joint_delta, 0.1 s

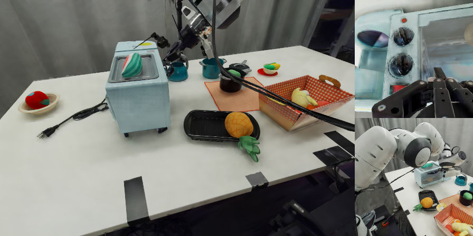R joints -9 52 19 -77 45 140 -99, 805 181 170, 29 68 -68, -92 40 0, 0. Camera 147 393 434, 73 -28 -63, -39 -92 -4

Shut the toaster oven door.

R498494501494504498499540
